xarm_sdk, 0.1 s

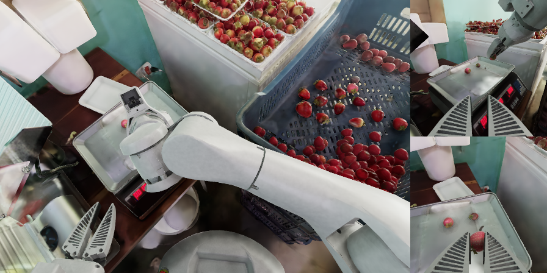R 585 210 209, 57 36 -74, 54 -84 1, 24. L 331 265 224, 91 1 -41, 0 -100 -3, 27. Camera 286 -23 767, 40 11 -91, 8 -99 -9
right.set_servo_cartesian([585.0, 209.6, 209.2, 179.3, -42.6, 33.1])
right.set_gripper_position(167)
left.set_servo_cartesian([331.0, 264.7, 223.6, -175.6, -65.8, -4.1])
left.set_gripper_position(191)

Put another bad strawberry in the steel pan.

right.set_servo_cartesian([566.5, 249.9, 176.3, 180.0, -42.0, 32.2])
right.set_gripper_position(173)
left.set_servo_cartesian([331.1, 264.6, 223.5, -175.9, -65.7, -3.9])
left.set_gripper_position(198)
